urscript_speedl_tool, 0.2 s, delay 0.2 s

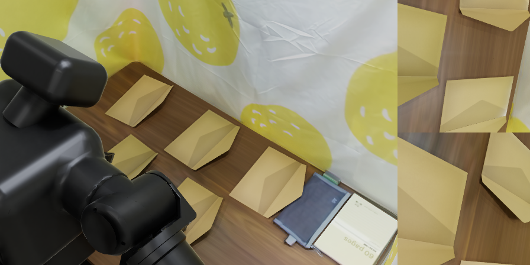R -51 1034 607, 26 67 69, 93 1 -36, 0. L -251 951 762, 58 68 44, 74 -22 -63, 108. Camera 1056, 0 76 66, 100 0 0

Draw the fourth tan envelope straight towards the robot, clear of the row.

speedl(in_tool([0.050, -0.001, -0.048, 0.00, 0.00, 0.00]), a=5) # right
rq_move(255) # right
speedl(in_tool([0.000, 0.000, 0.000, 0.00, 0.00, 0.00]), a=5) # left
rq_move(1) # left
